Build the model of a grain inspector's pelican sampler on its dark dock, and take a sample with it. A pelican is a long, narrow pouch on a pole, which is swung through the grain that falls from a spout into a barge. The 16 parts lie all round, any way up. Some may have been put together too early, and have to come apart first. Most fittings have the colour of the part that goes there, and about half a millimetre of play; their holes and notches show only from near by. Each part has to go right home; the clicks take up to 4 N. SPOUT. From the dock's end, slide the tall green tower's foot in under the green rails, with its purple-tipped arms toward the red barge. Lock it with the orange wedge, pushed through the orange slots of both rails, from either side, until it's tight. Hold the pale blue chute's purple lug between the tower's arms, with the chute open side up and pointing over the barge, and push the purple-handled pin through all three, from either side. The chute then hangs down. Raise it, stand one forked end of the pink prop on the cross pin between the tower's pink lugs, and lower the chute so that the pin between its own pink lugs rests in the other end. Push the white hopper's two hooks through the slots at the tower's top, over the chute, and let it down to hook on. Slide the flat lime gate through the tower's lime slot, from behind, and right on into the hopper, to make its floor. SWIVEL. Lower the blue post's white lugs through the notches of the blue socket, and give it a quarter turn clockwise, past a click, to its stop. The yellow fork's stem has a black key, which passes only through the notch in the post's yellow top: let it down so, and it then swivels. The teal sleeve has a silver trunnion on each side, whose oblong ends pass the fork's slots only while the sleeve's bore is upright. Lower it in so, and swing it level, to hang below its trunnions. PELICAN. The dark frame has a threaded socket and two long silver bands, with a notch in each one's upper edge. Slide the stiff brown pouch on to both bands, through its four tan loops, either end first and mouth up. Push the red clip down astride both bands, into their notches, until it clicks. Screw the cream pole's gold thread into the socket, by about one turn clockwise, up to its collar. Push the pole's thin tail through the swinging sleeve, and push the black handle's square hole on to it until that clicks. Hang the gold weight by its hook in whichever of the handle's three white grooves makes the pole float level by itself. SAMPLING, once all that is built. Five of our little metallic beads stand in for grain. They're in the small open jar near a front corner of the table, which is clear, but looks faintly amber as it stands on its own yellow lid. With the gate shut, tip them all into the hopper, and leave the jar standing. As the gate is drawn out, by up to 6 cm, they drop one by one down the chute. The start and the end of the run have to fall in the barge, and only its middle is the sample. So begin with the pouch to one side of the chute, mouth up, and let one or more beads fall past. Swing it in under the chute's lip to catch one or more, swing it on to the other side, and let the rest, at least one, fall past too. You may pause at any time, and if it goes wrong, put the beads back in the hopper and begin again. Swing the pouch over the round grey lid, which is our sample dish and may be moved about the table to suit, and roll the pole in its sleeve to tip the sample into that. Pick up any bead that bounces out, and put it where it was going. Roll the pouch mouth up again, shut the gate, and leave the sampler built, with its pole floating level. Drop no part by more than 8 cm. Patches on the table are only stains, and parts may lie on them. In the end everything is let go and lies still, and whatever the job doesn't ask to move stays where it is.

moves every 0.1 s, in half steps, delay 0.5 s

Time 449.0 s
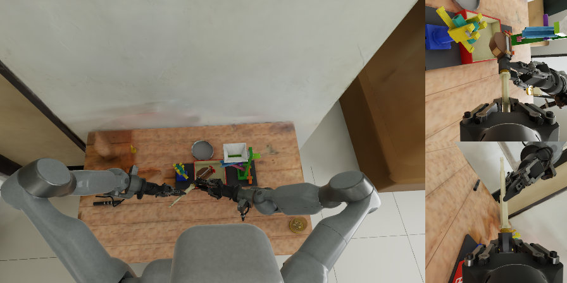C564 R484786339408525531494413550025e612698302 L476780324583556501556418492013e396657296

L498500502525514528490
L498500502525512528490
L498500502525512528490e534464488
L496500501525514528490e532468488
